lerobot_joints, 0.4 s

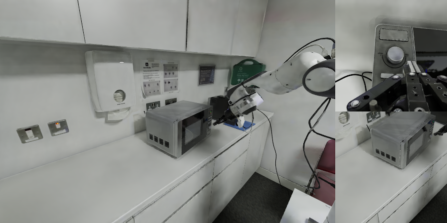R joints 6 12 -29 -120 76 147 -98, 651 -199 128, 69 21 -69, -29 96 0, 0. Camera 136 648 534, 75 -59 -31, -62 -78 -1
{"j1.pos": 6.1, "j2.pos": 11.8, "j3.pos": -28.6, "j4.pos": -120.1, "j5.pos": 76.1, "j6.pos": 146.9, "j7.pos": -98.5, "grip.pos": 1}

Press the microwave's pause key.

{"j1.pos": 6.2, "j2.pos": 14.5, "j3.pos": -27.8, "j4.pos": -116.9, "j5.pos": 76.5, "j6.pos": 147.0, "j7.pos": -96.9, "grip.pos": 0}
